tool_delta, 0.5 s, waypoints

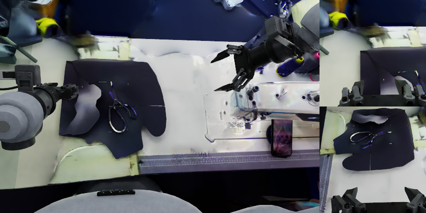R 257 611 299, -52 86 -2, -4 0 100, 90. L -176 716 287, 10 81 57, 99 -11 -1, 60. Camera 846, 15 94 30, 99 -16 0

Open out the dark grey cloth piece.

R500499500501499499500 L430538503499475496493
